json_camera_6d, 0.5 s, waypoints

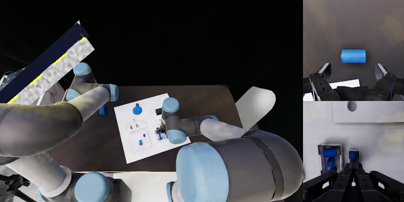R 89 182 961, 1 58 82, 95 -26 17, 1. L -327 12 1013, 1 57 82, -15 -81 56, 75. Camera 934, -1 -57 -82
{"right": {"position": [0.089, 0.182, 0.961], "rotation": [-0.310, -0.774, 0.552, 0.951, -0.260, 0.170], "gripper": 0.001}, "left": {"position": [-0.327, 0.012, 1.013], "rotation": [-0.989, 0.128, -0.077, -0.149, -0.812, 0.564], "gripper": 0.075}}

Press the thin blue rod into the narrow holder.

{"right": {"position": [0.089, 0.133, 0.890], "rotation": [-0.311, -0.778, 0.546, 0.950, -0.262, 0.168], "gripper": 0.041}, "left": {"position": [-0.327, 0.013, 1.012], "rotation": [-0.989, 0.127, -0.078, -0.149, -0.812, 0.564], "gripper": 0.075}}
